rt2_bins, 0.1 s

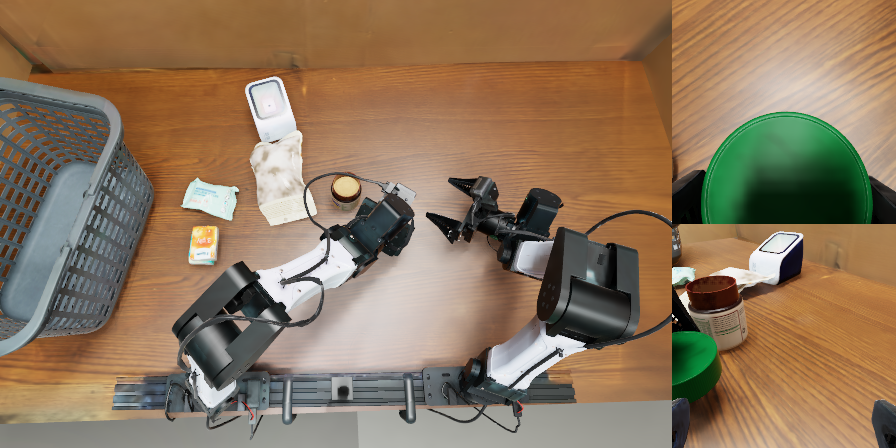R 366 -212 83, 57 80 -18, 81 -59 -5, 91. L 334 -99 64, 56 -34 -76, -53 -85 -1, 68. Camera 52 18 902, 31 -1 -95, -2 -100 0

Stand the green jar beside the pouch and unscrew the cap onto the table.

0 128 128 128 128 128 129 19 132 128 120 128 128 128 97
